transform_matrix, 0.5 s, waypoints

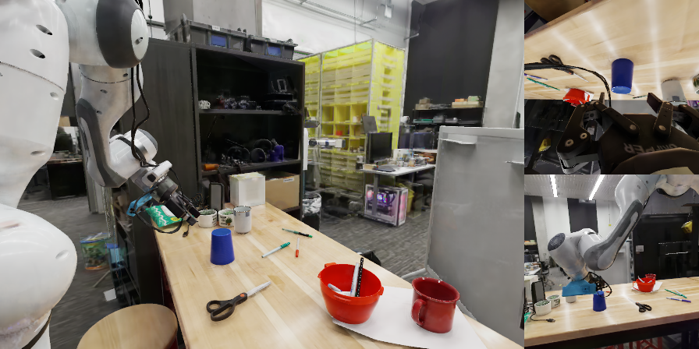R 520 207 137, 38 -59 -71, 78 62 -10, 87. Camera -54 -407 446, 82 53 -20, 54 -84 -1
matrix: -0.503 0.778 0.376 0.520 0.517 0.620 -0.590 0.207 -0.692 -0.102 -0.714 0.137; gripper: 0.087

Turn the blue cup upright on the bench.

matrix: -0.284 0.870 0.404 0.551 0.497 0.494 -0.713 0.166 -0.820 -0.002 -0.573 0.073
